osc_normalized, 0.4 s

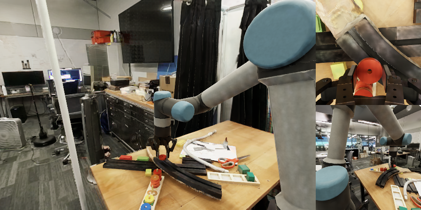R 543 75 98, 1 0 -100, -81 -59 -1, 34. Camera 31 547 524, 73 -64 -25, -66 -75 -2

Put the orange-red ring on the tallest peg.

[-0.053, 0.100, -0.001, 0.002, 0.002, -0.004, 1.00]
